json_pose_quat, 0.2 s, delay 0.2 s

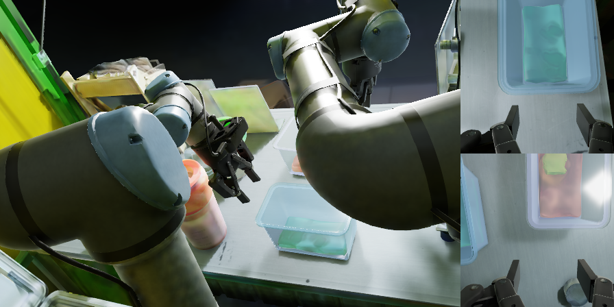R 711 47 223, 2 17 -98, 99 -12 0, 61. L 529 265 150, 0 -36 -93, -100 0 0, 60. Camera -100 -229 866, 62 50 -60, 39 -86 -32
{"right": {"position": [0.711, 0.047, 0.223], "rotation": [0.059, -0.744, -0.662, -0.064], "gripper": 0.061}, "left": {"position": [0.529, 0.265, 0.150], "rotation": [0.129, 0.696, -0.695, 0.127], "gripper": 0.060}}

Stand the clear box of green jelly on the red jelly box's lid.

{"right": {"position": [0.634, 0.039, 0.194], "rotation": [0.087, -0.725, -0.677, -0.088], "gripper": 0.060}, "left": {"position": [0.529, 0.266, 0.150], "rotation": [0.129, 0.695, -0.696, 0.127]}}
